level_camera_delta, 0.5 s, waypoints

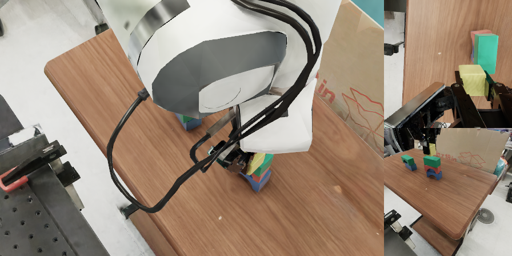R 75 599 312, 0 100 0, 69 0 72, 29. Camera 731, 0 86 51, 100 0 0

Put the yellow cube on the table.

R486548431500498500471
